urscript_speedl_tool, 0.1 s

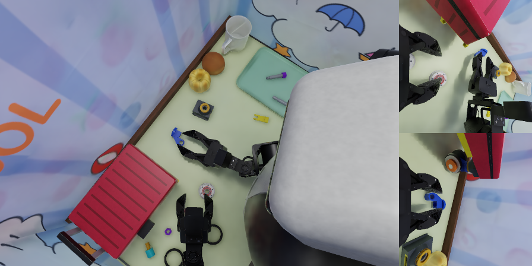R -62 815 145, -84 32 44, 41 -14 90, 40. L -15 804 -49, 1 76 65, 100 0 -1, 59. Camera 871, 0 98 21, 100 0 0

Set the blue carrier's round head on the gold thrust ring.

speedl(in_tool([-0.002, -0.028, -0.006, -0.13, 0.04, -0.04]), a=5) # right
rq_move(145) # right
speedl(in_tool([0.000, 0.000, 0.000, 0.00, 0.00, 0.00]), a=5) # left
rq_move(89) # left
